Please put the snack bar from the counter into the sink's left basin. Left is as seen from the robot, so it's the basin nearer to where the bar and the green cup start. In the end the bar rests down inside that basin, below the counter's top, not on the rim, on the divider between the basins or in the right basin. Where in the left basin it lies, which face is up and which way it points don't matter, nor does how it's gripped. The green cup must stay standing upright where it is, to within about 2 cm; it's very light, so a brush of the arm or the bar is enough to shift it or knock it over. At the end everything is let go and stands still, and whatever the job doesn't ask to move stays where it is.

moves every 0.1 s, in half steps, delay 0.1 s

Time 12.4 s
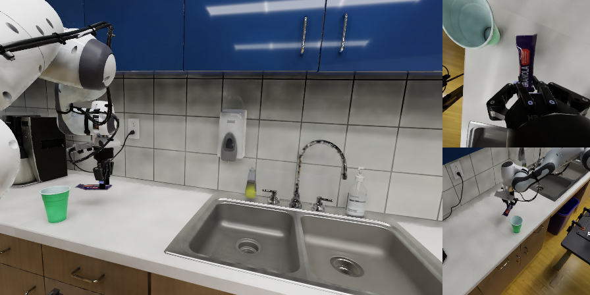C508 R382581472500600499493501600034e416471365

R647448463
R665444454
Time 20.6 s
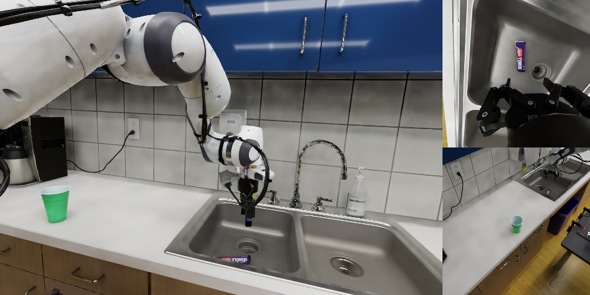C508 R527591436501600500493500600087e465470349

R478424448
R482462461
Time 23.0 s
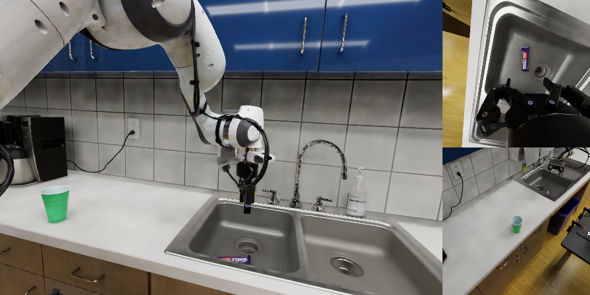C508 R524581429500600500492500600087e462460343

hold
hold
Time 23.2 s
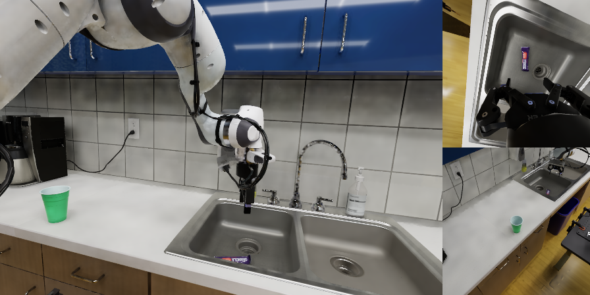C508 R524581429500600500492500600087e462460343

hold
hold
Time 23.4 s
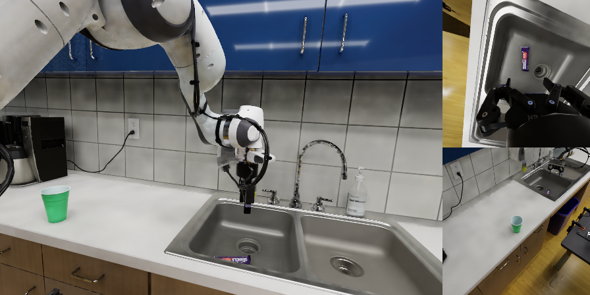C508 R524581429500600500492500600087e462460343

done
